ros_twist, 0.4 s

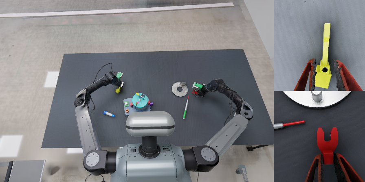R 487 -451 49, 12 22 -97, 86 -52 -1, 11. L 580 201 61, 22 -11 -97, -40 -92 1, 24. Camera 23 44 1189, 40 1 -92, -3 -100 -2

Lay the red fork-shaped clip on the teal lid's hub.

right_twist: {linear: {x: -0.002, y: 0.000, z: 0.030}, angular: {x: 0.00, y: 0.01, z: 0.00}}
right_gripper: {position: 0.000}
left_twist: {linear: {x: 0.000, y: 0.000, z: 0.000}, angular: {x: 0.00, y: 0.00, z: 0.00}}
left_gripper: {position: 0.023}
